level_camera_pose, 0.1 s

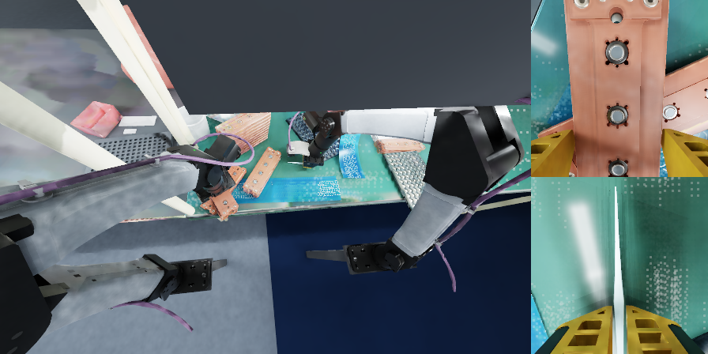R 186 544 323, -14 99 1, 7 0 100, 5. L -141 508 196, -16 96 22, 82 0 58, 60. Camera 557, 4 90 43, 100 -5 0
R546636331486599501507500600005 L465627299484596522582500558060

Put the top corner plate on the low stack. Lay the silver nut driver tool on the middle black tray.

R547636330487599500507501600000 L464626299484596522582501558019
